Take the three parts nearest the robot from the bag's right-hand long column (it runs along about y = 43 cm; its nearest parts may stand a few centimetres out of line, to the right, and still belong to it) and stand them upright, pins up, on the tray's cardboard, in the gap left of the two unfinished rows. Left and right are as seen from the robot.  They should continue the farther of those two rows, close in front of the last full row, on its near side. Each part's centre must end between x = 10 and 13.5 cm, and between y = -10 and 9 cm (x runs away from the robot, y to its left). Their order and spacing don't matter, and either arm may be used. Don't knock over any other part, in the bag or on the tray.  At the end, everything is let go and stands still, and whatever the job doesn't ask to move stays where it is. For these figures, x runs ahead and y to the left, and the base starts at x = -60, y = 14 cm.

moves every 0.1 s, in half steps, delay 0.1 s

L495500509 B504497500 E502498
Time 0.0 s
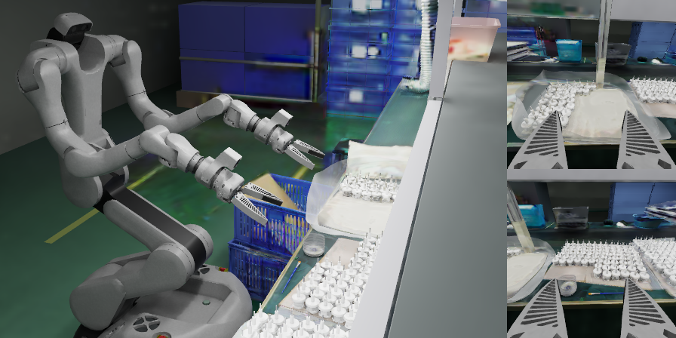C520 R516668616584544468464502407119e374647682 L559666717584542465463496407119e416647787 E500533

L489500515 B508495500
L483504522 B512492500
L483506522 B516489500
L483506522 B518488500
L483504522 B519487500
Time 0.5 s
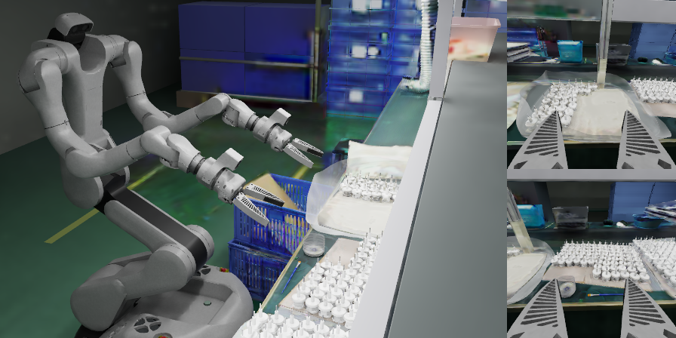C520 R517668615584544468464502407119e375647681 L558666719584542465463497407119e415649787 E500533

L482504520 B519486500
L482506520 B519486500
L482506520 B519486500
L483506522 B519486500
L483506522 B519486500
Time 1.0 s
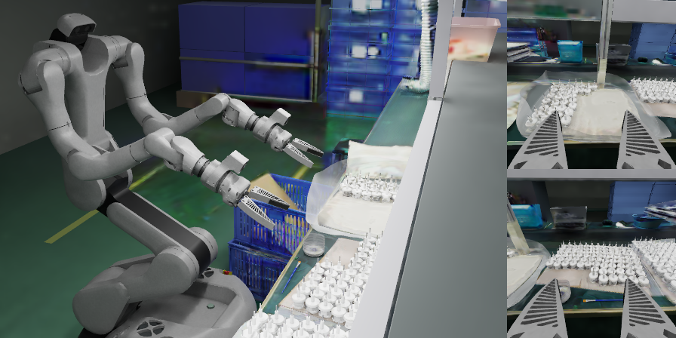C520 R521669610584544468464502407119e379647676 L558666719584542465463497407119e415650786 E500533

L483506522 B519486500
L482504520 B519486500
L482504520 B519486500
L482506520 B519487500
L483506522 B519487500
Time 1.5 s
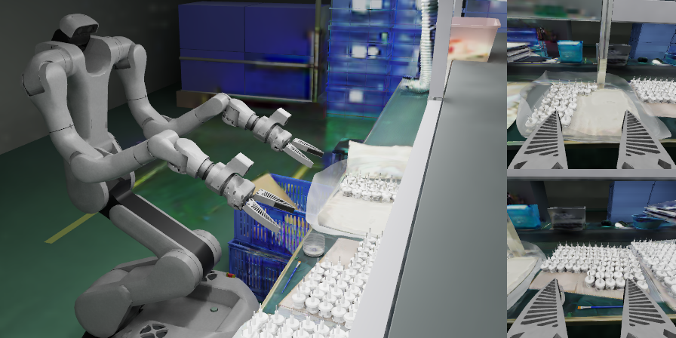C520 R524669604584544468464502407119e382647670 L558666719584542465463497407119e415652784 E500533

L482506520 B519487500
L482504520 B519486500
L482504520 B520486500
L482504520 B520486500
L482506520 B520486500
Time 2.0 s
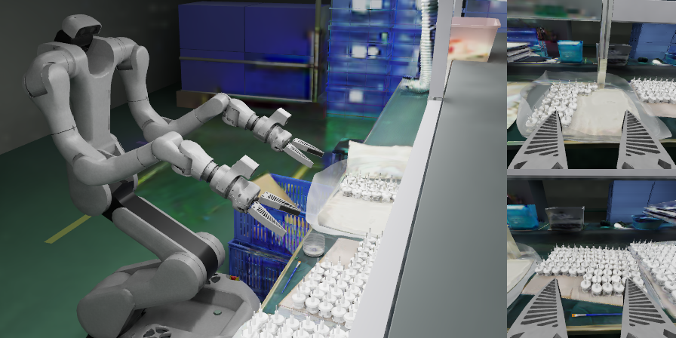C520 R528669600584544468464502407119e385647666 L558666719584542465463497407119e415653782 E500533

L482506520 B519486500
L482506520 B519486500
L482504520 B519486500
L482504520 B519487500
L482504520 B519487500
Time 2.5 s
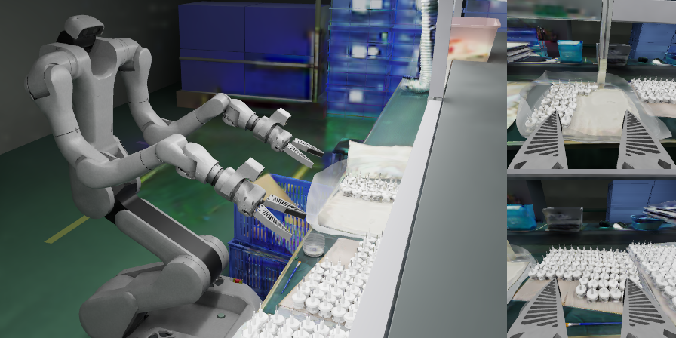C520 R532669594584544468464502407119e389647660 L558666719584542465463497407119e415654780 E500533

L482506520 B519487500
L482506520 B519486500
L482504520 B519486500
L482504520 B519486500
L482504520 B519486500
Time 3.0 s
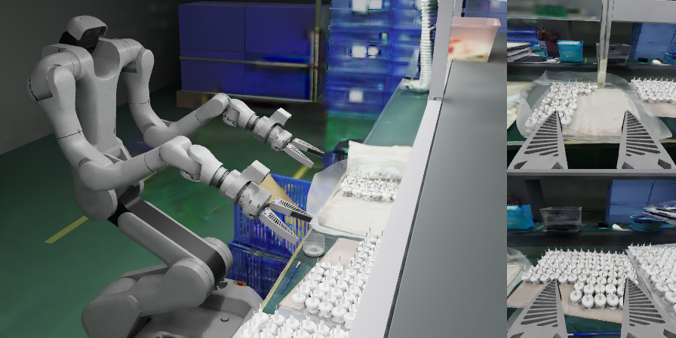C520 R535669589584544468464502407119e393647655 L558666719584542465463497407119e414654778 E500533

L482506520 B519486500
L482506520 B519486500
L481504518 B519486500
L481504518 B519486500
L482504520 B519487500
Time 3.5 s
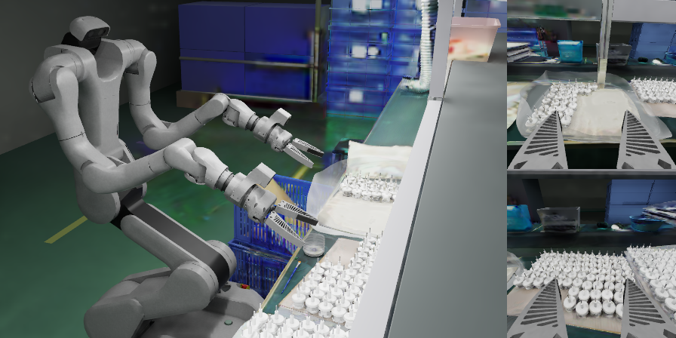C520 R539669584584544468464502407119e396647650 L558666719584542465463497407119e414654776 E500533

L482504520 B519487500
L482504520 B519487500
L481504518 B519486500
L481504518 B519486500
L481504518 B520486500
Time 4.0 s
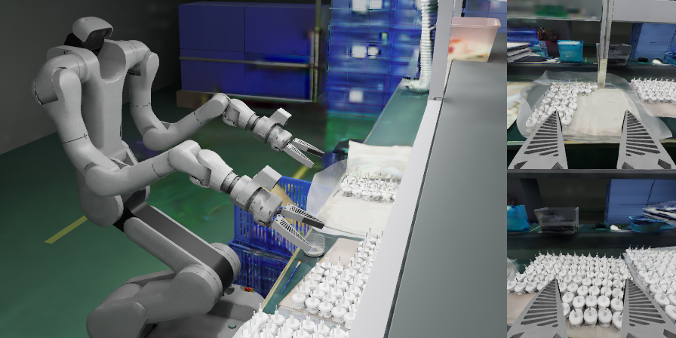C520 R542669579584544468464502407119e399647645 L558666719584542465463497407119e413654775 E500533

L482506520 B520486500
L484504519 B520486500
L484502519 B519486500
L483500517 B519486500
L483502517 B519486500
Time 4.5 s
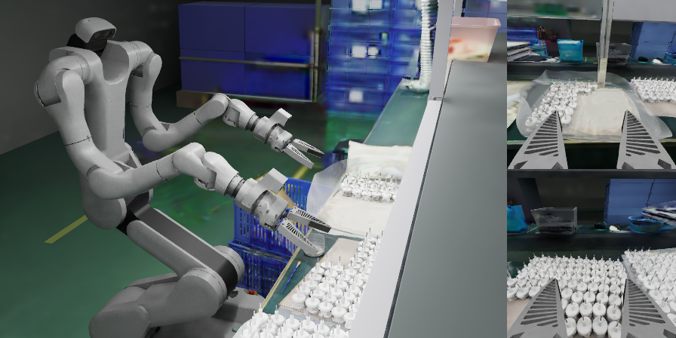C520 R546669573584544468464502407119e403647639 L558666719584542465463497407119e412654772 E500533

L489500511 B515489500
L494500502 B511492500
B507495500
B504497500
hold
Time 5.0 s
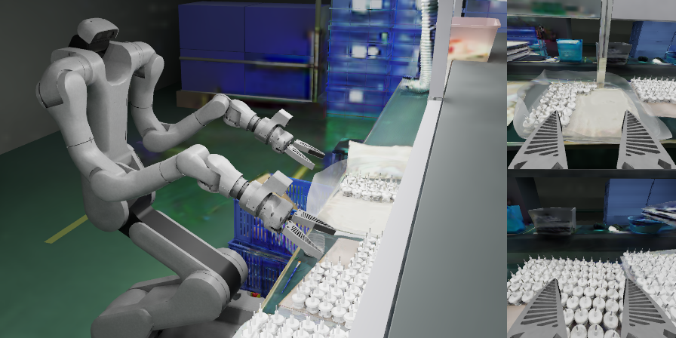C520 R548668570584544468464502407119e406647636 L559667718584542465463497407119e413653770 E500533

hold
L507506508501498502460
L513514516502494506460
L525530535506486515460
L535540549509478522460
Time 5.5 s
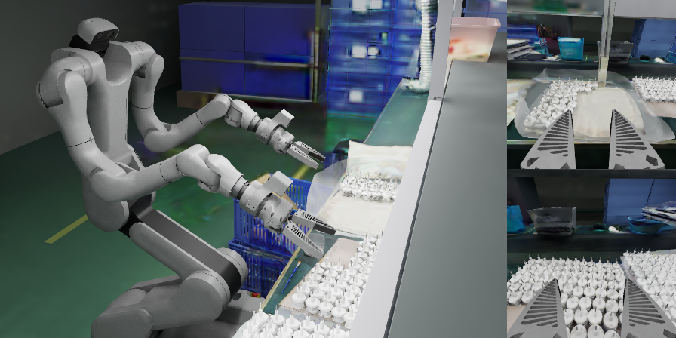C520 R548668570584544468464502407119e406647636 L560669720583545468466496406071e416653769 E500533

L541540553510474524460
L542538552510472526479
L535528538507480519500
L525516525504488511500
L513512516503494507500
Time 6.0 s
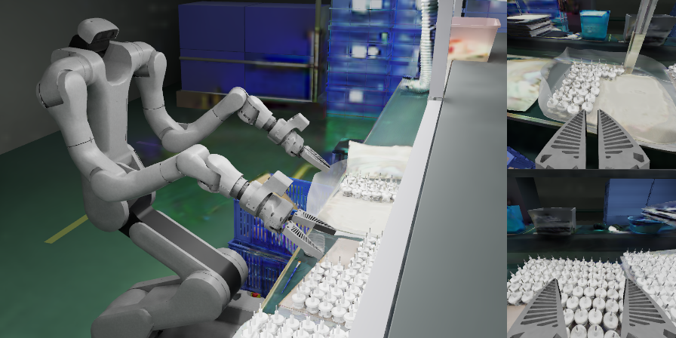C520 R548668570584544468464502407119e406647636 L569678731578561487484499401021e432652762 E500533

L507510519503494507500e525476546
L506504519504496505500e516484528
L505500517
L502500506
hold
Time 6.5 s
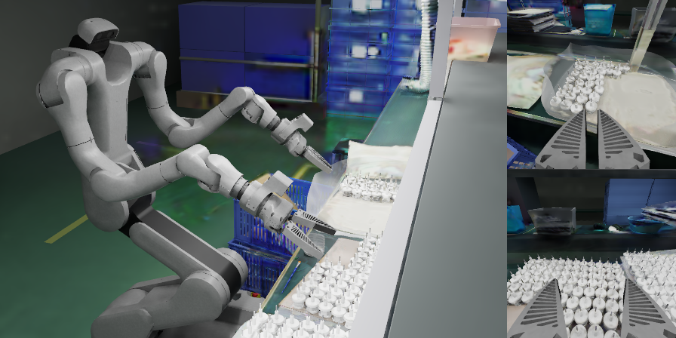C520 R548668570584544468464502407119e406647636 L570679733576564490487500401021e436649768 E500533

hold
L499504503
hold
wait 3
L513510499
L527520498
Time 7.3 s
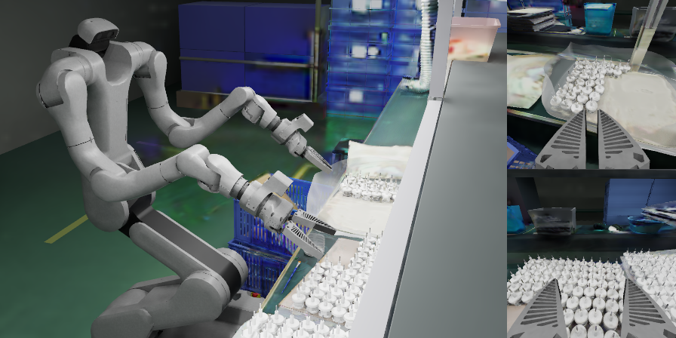C520 R548668570584544468464502407119e406647636 L570680733576564490487500401021e436649768 E500533

L552530494
L568540492
L564536494
L557528497e534478510
L542518496e528480510
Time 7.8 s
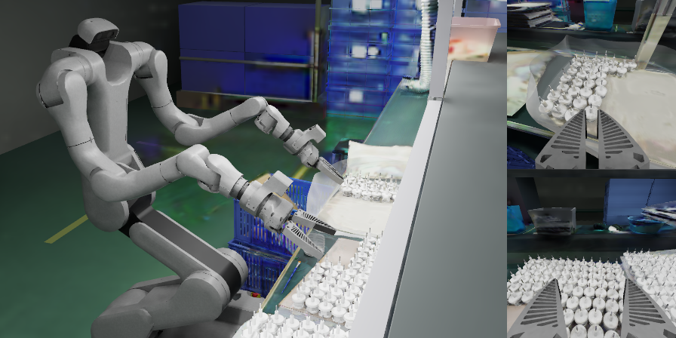C520 R548668570584544468464502407119e406647636 L582690731576565490487500401021e443645769 E500533

L533512502
L523506499
L518504497
L510498498499500498479
L506496498499500498479
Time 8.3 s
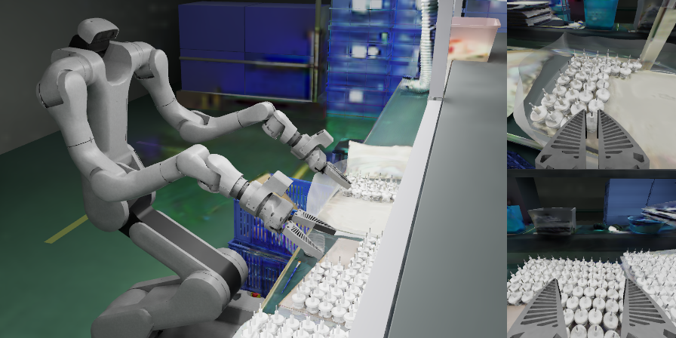C520 R548668570584544468464502407119e406647636 L588694731576565490487500401014e448642770 E500533

L504496499499500498493
L504496499499500498493
L502496499499500498493
hold
hold
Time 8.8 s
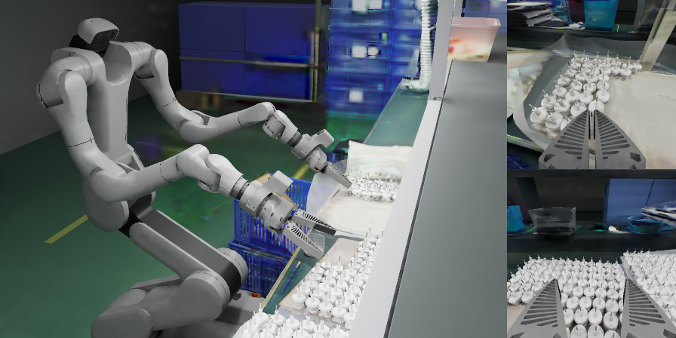C520 R548668570584544468464502407119e406647636 L589693731576564490488500401007e448642770 E500533

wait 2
L497484499500500500508
L495470498
L485452484
L480436471
L472436431500506500500
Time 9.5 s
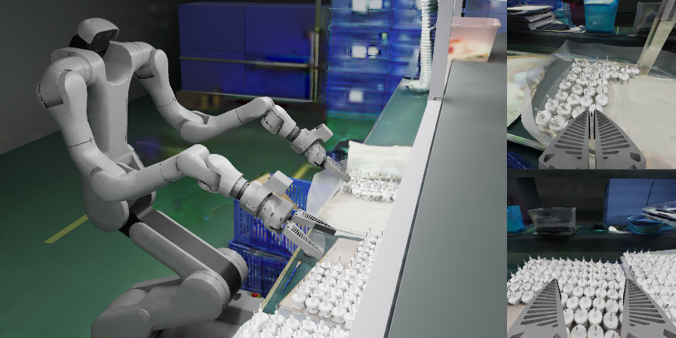C520 R548668570584544468464502407119e406647636 L587686730576564491488500401008e448643768 E500533

L466444399500510500500e514504464
L462466369498516501500e514506460
L464482366500516500500
L463494360498518501500
L465496359498518501500
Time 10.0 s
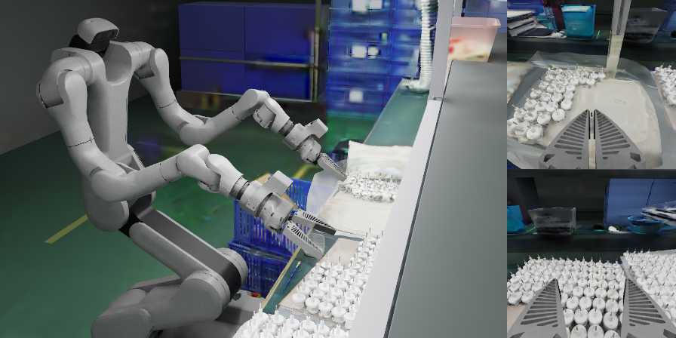C520 R548668570584544468464502407119e406647636 L578678702575564483477500403008e451644759 E500533

L467498364500520500500
L467498363500520500500e526488473
L470496366500520500500e528484474
L471496369499520498500
L471494367499520498500
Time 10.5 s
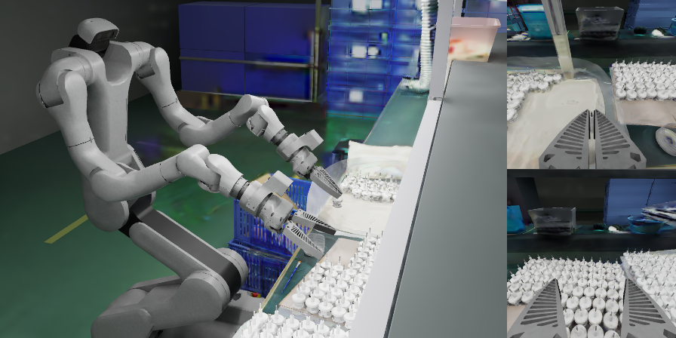C520 R548668570584544468464502407119e406647636 L570678670571564471462500408008e455643750 E500533

L468496362500520500500
L471494363500518500500
L471492363497516499500
L474492377497514499500e529468448
L476492391500512500500e527466450
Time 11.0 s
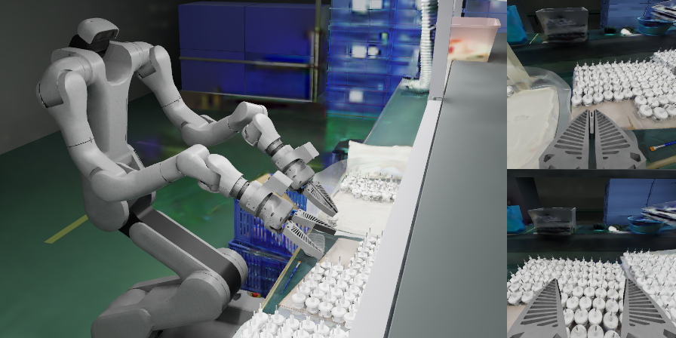C520 R548668570584544468464502407119e406647636 L560679633565564458446500416008e461638736 E500533

L488492421500506500500
L489492435
L493496460499502498500
L493496473
L500498489
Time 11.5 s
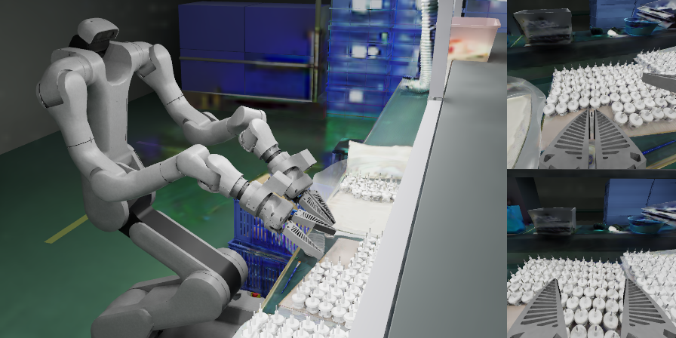C520 R548668570584544468464502407119e406647636 L557678617563564455442500419008e464633727 E500533

L500498496e509492501
hold
L504498505
hold
hold
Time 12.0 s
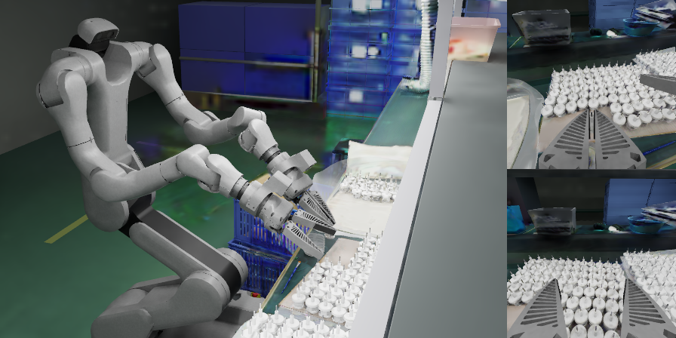C520 R548668570584544468464502407119e406647636 L556678616563563455441500419008e465632727 E500533

hold
hold
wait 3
L507506484
L514510471
L525518449
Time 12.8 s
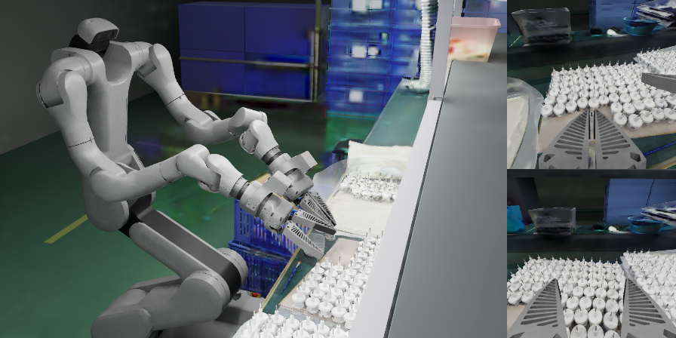C520 R548668570584544468464502407119e406647636 L557679616562564455442500419008e466632726 E500533

L534530435
L528538446
L519538462
L510538481
L504530490
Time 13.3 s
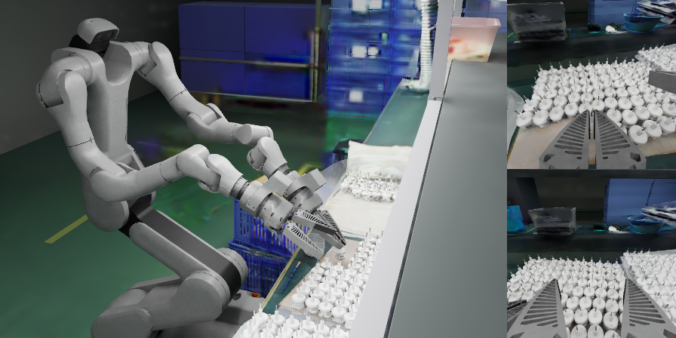C520 R548668570584544468464502407119e406647636 L563689604562564455442500419008e469623716 E500533

L502522495
L500516494
L500510494
L500506494
L500502496
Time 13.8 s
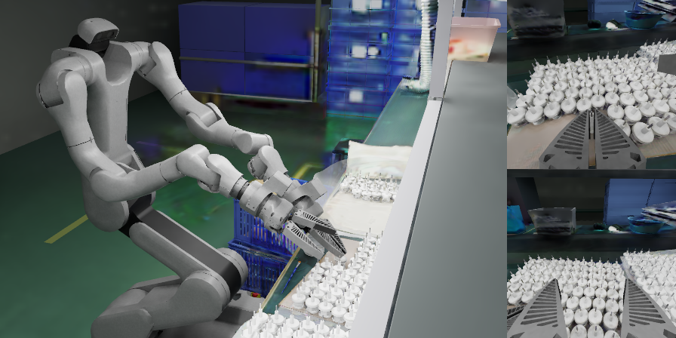C520 R548668570584544468464502407119e406647636 L563695603563564455442500419008e469622714 E500533

L500498496
hold
hold
hold
hold
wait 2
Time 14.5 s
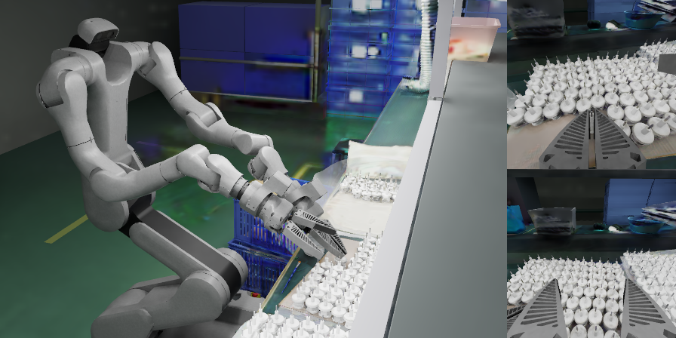C520 R548668570584544468464502407119e406647636 L563695603563564455442500419008e469622714 E500533

hold
hold
L498500501500500500514
L498500501500500500514
L500500500500500500510
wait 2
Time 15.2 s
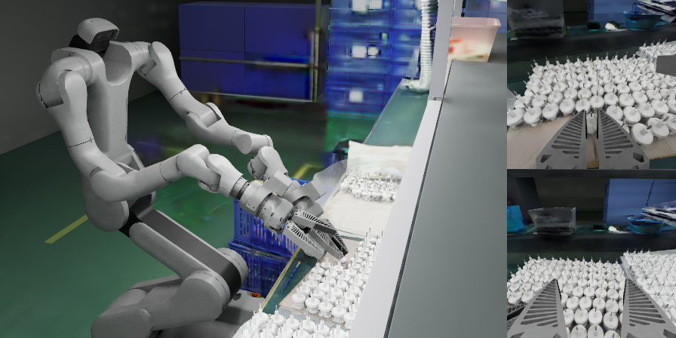C520 R548668570584544468464502407119e406647636 L563694603563563455442500419020e469622714 E500533

hold
hold
L488486509
L478474515
L463462543
L454450562501498504500
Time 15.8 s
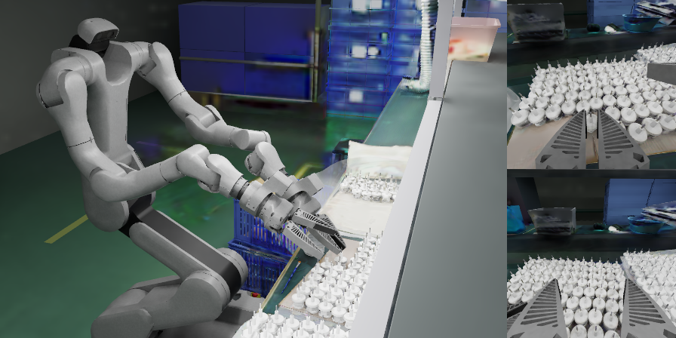C520 R548668570584544468464502407119e406647636 L561689604563563455442500419021e467626718 E500533

L470462603501494502500
L489480629501490502500
L509502647503486501500
L517508644503486501500
L521510644503484501500
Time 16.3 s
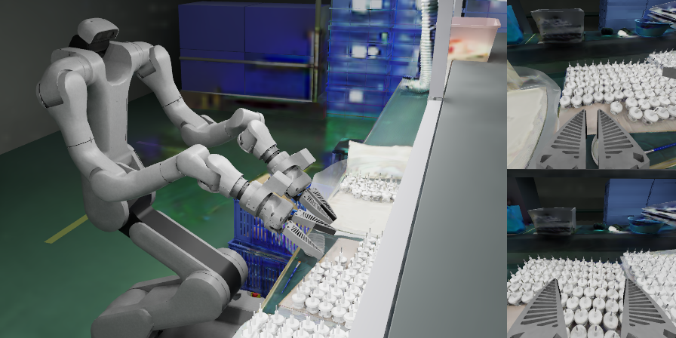C520 R548668570584544468464502407119e406647636 L559680632566563460449499414021e461638735 E500533

L524510646503482501500
L522510642503482501500
L522510642501482502500
L522510642501482502500
L522510642503480501500
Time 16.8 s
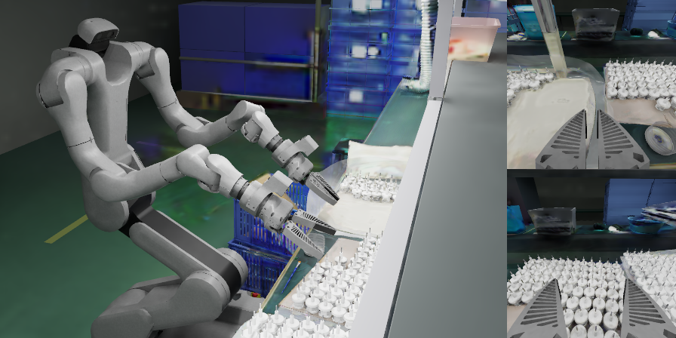C520 R548668570584544468464502407119e406647636 L567680667572563471463499407021e454643752 E500533

L522508640503480501500e481496566
L521508638501482502500e483490571
L529502648503482501500
L528502644503484501500
L522504631501488502500
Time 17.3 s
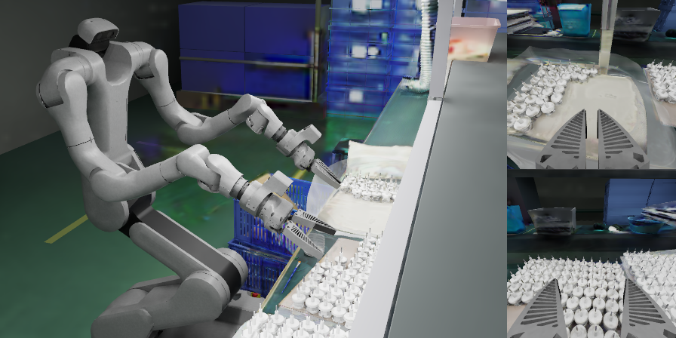C520 R548668570584544468464502407119e406647636 L574680703576563484480499402021e449643767 E500533

L520506626501490502500
L515506597503492501500
L510506569e494472550
L507504538e499474541
L507502534500498500500
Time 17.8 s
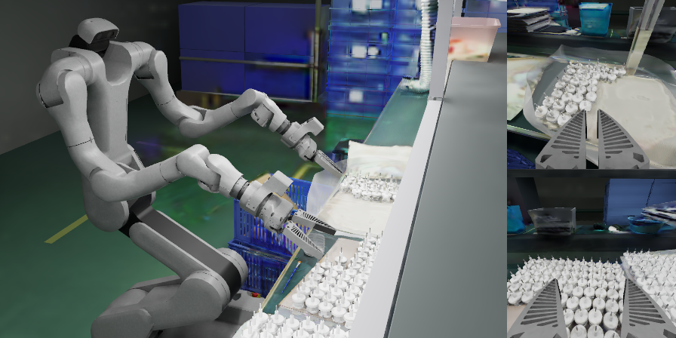C520 R548668570584544468464502407119e406647636 L579681726576564489486500401021e446639778 E500533

L501502514
L498502505
hold
hold
hold
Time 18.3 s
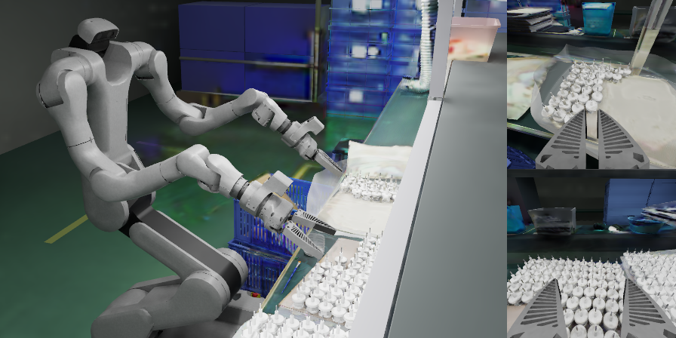C520 R548668570584544468464502407119e406647636 L579681729576564490487500401021e446637781 E500533

hold
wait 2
L514508499
L526516496
L549528498
L565536496
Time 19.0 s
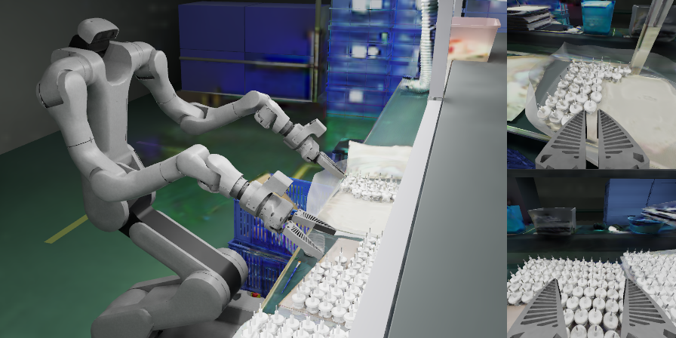C520 R548668570584544468464502407119e406647636 L581683728576564489487499401021e447636781 E500533

L564532498
L556522499
L541514501
L530510501
L520506501
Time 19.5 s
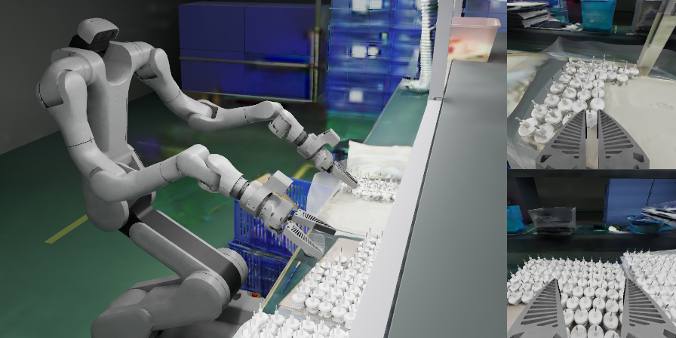C520 R548668570584544468464502407119e406647636 L594692727576564489487499401021e456632776 E500533

L515506500
L509502501502498499479
L504500500502498499479
L502498499502500499493
L503498501500500500494
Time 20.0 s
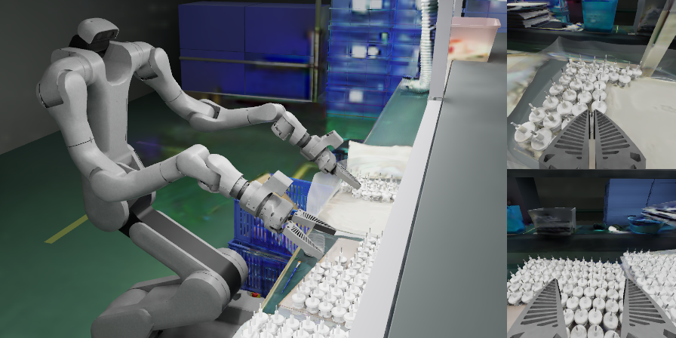C520 R548668570584544468464502407119e406647636 L596693727576564490487499401007e458631775 E500533

L503498501500500500494
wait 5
L497486499500500500508
L494470496
L487444477
L479430459
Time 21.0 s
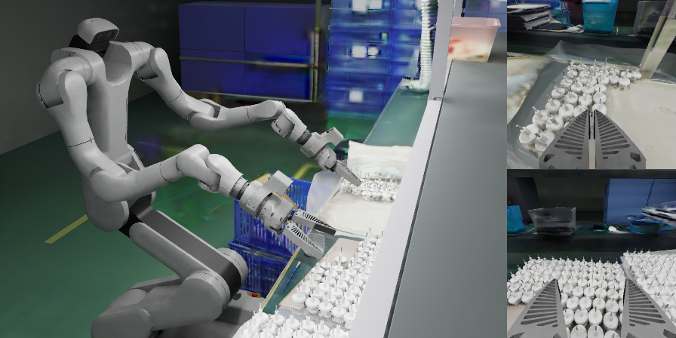C520 R548668570584544468464502407119e406647636 L596690727576564490488500401007e458631775 E500533

L470434413500508500500
L464446379500514500500
L463468353497518499500
L464482346497520499500
L462494345498522501500
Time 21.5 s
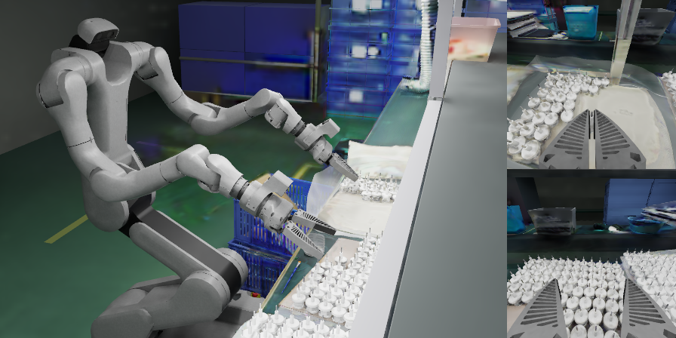C520 R548668570584544468464502407119e406647636 L588677702575564484479500402007e461633766 E500533

L465492348498524501500
L467492352500524500500
L467492352499524498500
L468492349497524499500
L470492348497522499500e533472444
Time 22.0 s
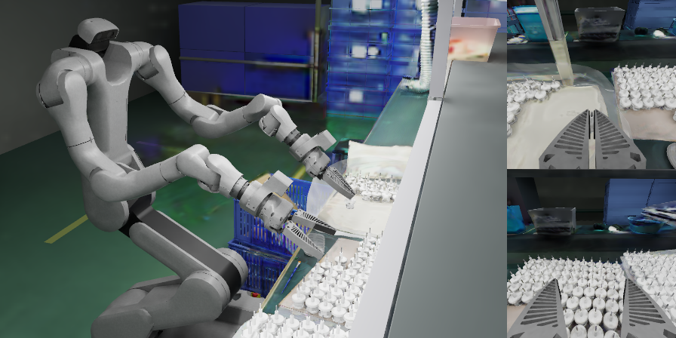C520 R548668570584544468464502407119e406647636 L580678668571564470460501408007e466633754 E500533

L470490348497520499500
L470488350497520499500
L471502352497518499500
L473514351497514499500
L479532383498508501500
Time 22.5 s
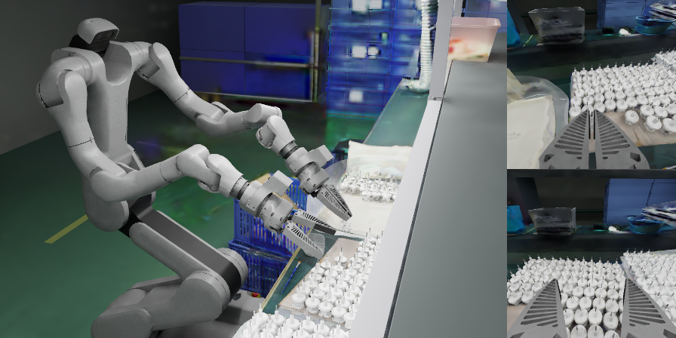C520 R548668570584544468464502407119e406647635 L571679631564564458444501417007e473626738 E500533

L485544413
L494546453
L497542475
L501532491
L500524494
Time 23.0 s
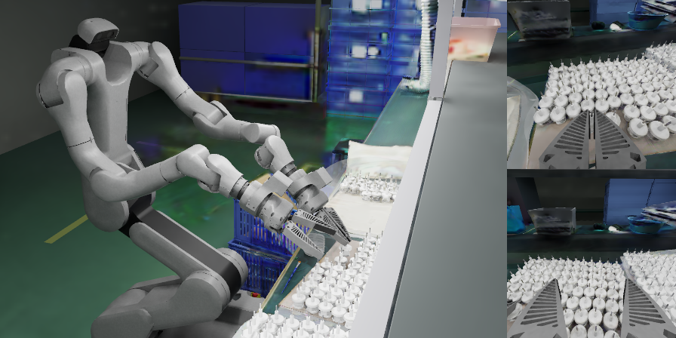C520 R548668570584544468464502407119e406647635 L568691613562564455441500419007e473622724 E500533

L500516494
L498512494
L500504496
hold
L497500497e493508499
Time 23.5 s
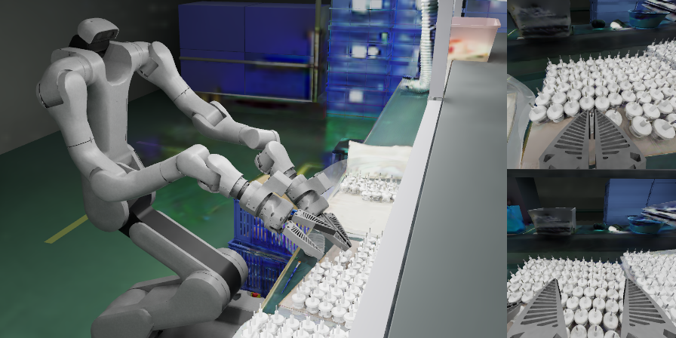C520 R548668570584544468464502407119e406647635 L568694613562564455441500419007e473622723 E500533

L497500497e493508499
L491506495
L495502498
hold
hold
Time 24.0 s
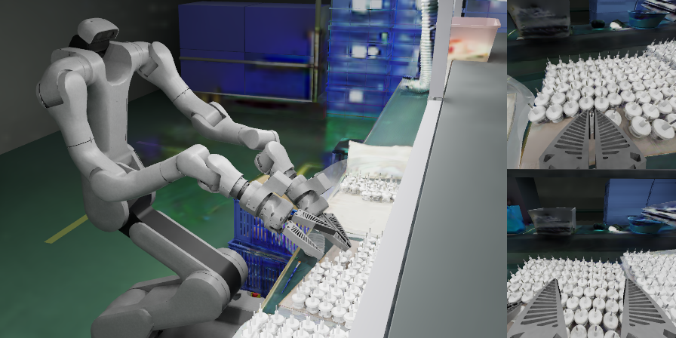C520 R548668570584544468464502407119e406647635 L568694613562564455441500419007e472622722 E500533

hold
hold
L500500500500500500515
L500500500500500500515
L501500502499500498510
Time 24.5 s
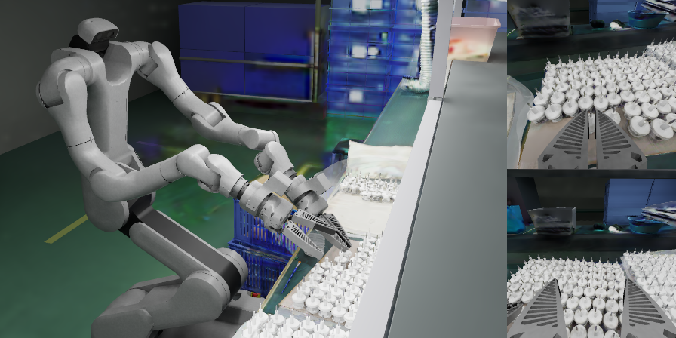C520 R548668570584544468464502407119e406647635 L568694612562564455441500419016e472623722 E500533

hold
hold
L504496500
L504496500
L492484507
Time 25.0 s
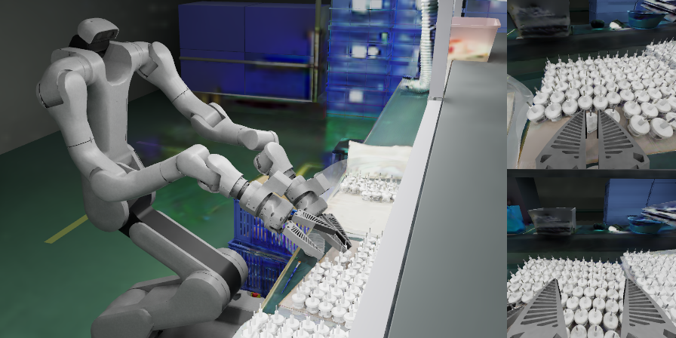C520 R548668570584544468464502407119e406647635 L568695612562564455441500419021e471624724 E500533

L481472516
L462460541501498502500
L453450560
L472462597501492502500
L495478627501488502500
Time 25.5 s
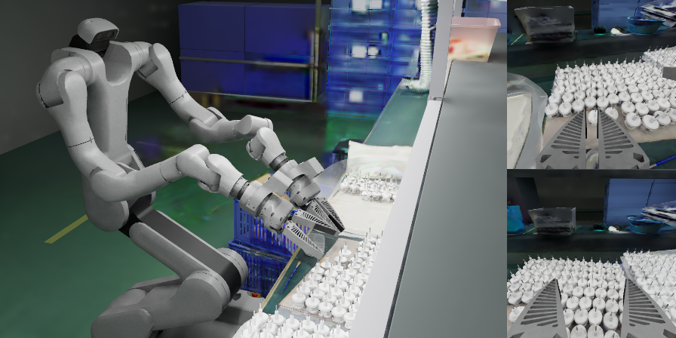C520 R548668570584544468464502407119e406647635 L563683621564563456443499418021e468630733 E500533

L513498641503484501500
L524508641503484501500
L528512640503482501500
L533510642503480501500
L530510639501478502500
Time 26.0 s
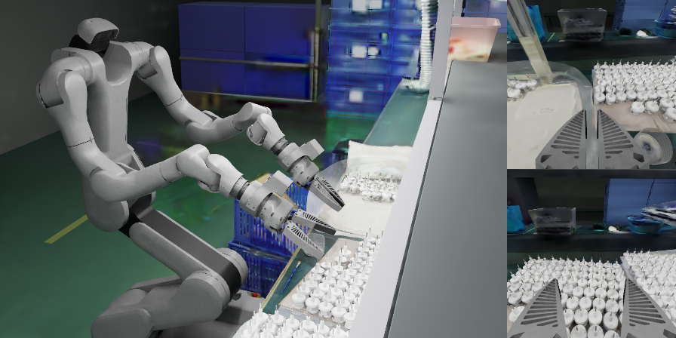C520 R548668570584544468464502407119e406647635 L569680656570563466456499410021e462637750 E500533

L530508639501478502500
L528510635503480501500
L531510636503480501500
L531508636501480502500
L531506636501480502500
